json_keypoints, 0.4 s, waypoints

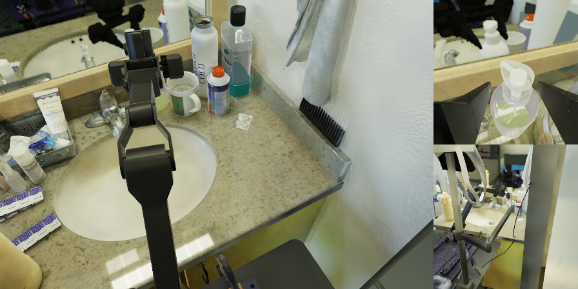R 641 -203 141, 84 -27 -48, -31 -95 1, 63. Camera -125 -12 725, 56 -30 -77, -48 -88 -1
{"arm": {"points": [540.9, -170.0, 198.3, 653.9, -163.4, 140.9, 628.4, -242.1, 141.3]}}

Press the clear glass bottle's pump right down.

{"arm": {"points": [537.4, -168.4, 224.0, 650.2, -161.5, 166.1, 624.7, -240.5, 166.5]}}
